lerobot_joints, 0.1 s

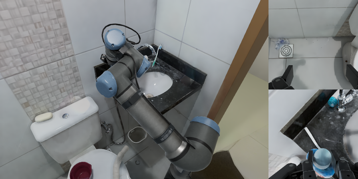R joints -68 -87 -56 -99 64 63, 549 -355 179, 55 -26 -79, -68 -69 -24, 32. L joints -45 -53 -111 -84 71 39, 371 363 -70, 47 1 -88, 2 -100 0, 87. Camera -118 1 701, 60 -43 -68, -58 -81 1
{"right_j1.pos": -68.3, "right_j2.pos": -87.2, "right_j3.pos": -56.0, "right_j4.pos": -99.0, "right_j5.pos": 63.6, "right_j6.pos": 63.2, "right_grip.pos": 37, "left_j1.pos": -45.3, "left_j2.pos": -52.8, "left_j3.pos": -111.4, "left_j4.pos": -84.1, "left_j5.pos": 71.0, "left_j6.pos": 39.3, "left_grip.pos": 100}

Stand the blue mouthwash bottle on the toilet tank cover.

{"right_j1.pos": -60.8, "right_j2.pos": -94.6, "right_j3.pos": -54.7, "right_j4.pos": -99.2, "right_j5.pos": 58.5, "right_j6.pos": 67.4, "right_grip.pos": 0, "left_j1.pos": -45.3, "left_j2.pos": -52.8, "left_j3.pos": -111.4, "left_j4.pos": -84.1, "left_j5.pos": 71.0, "left_j6.pos": 39.3, "left_grip.pos": 100}
